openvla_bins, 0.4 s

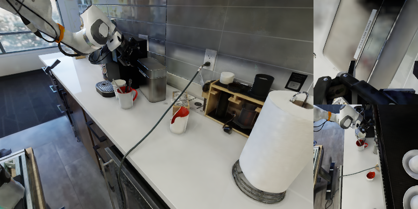R -115 -260 924, 54 42 73, 44 -88 18, 88. Camera 530, 0 -84 -54

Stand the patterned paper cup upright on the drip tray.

95 134 127 93 113 88 255
